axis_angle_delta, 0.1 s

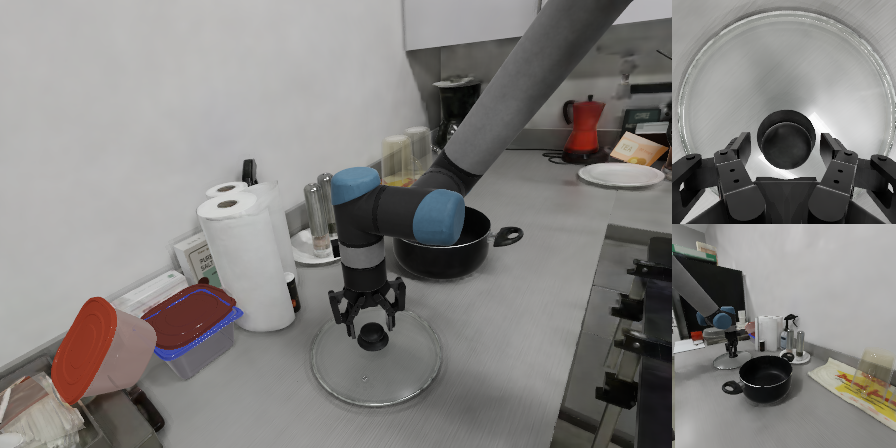R 573 200 60, 0 0 -100, -67 -74 0, 62. Camera 256 592 531, 61 -66 -44, -77 -63 -13

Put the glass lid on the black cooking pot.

position: -0.1 0.0 -0.2; rotation: -0.11 0.99 -0.03 0.1; gripper: 5.4
